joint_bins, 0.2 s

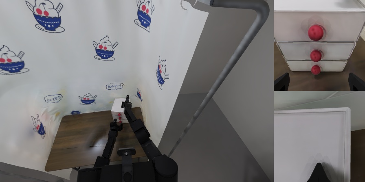R joints -56 -14 22 -41 -23 -30 49, 695 28 243, 68 15 -72, -5 -97 -25, 0. L joints 11 -7 -20 96 9 9 -38, 514 113 185, 90 -18 -40, -20 -98 1, 77. Camera -95 -44 1276, 69 -5 -72, -8 -100 -1

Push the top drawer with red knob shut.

127 127 127 126 127 123 130 0 125 127 128 133 126 129 123 199
